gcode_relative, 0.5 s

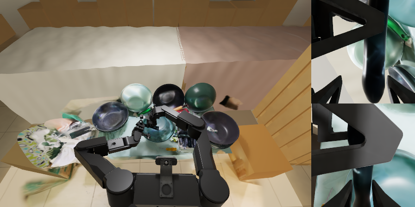R 490 120 178, -13 42 -90, 99 14 -7, 28. L 488 184 212, 98 -9 -16, -11 41 -90, 63. Camera -107 37 1171, 64 2 -77, 2 -100 -1

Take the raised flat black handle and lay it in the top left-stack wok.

T1 G91 G1 X0.0 Y0.0 Z0.0 A0.0 B0.0 C0.0 S0.0
T2 G91 G1 X1.1 Y-12.6 Z-7.5 A0.0 B0.0 C0.0 S63.0
